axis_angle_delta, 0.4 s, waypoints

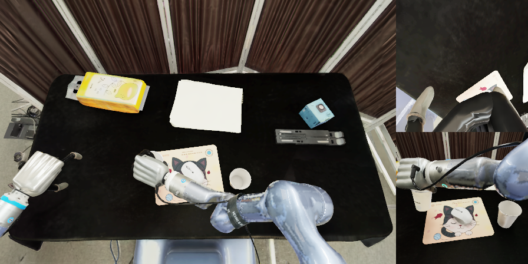R 397 143 143, 36 11 -93, 5 99 13, 68, tips -20 83 130, -34 137 142, -31 77 86, -48 80 77, -59 83 58. L 352 377 195, 13 -35 -93, 87 -42 27, 81, tips 11 81 130, 26 152 141, 27 84 83, 38 88 64, 54 84 56. Camera 223 -20 854, 37 2 -93, 2 -100 -1

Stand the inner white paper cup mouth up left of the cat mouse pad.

right position: -2.1 4.4 -1.6; rotation: -0.41 -0.60 0.69 11.3; gripper: 6.5; thumb: 0.0 0.0 0.0; index: 0.0 0.0 0.0
left position: 0.0 0.0 0.0; rotation: -0.78 0.17 0.60 0.1; gripper: 8.7; thumb: 0.0 0.1 -0.1; index: 0.0 -0.1 0.0
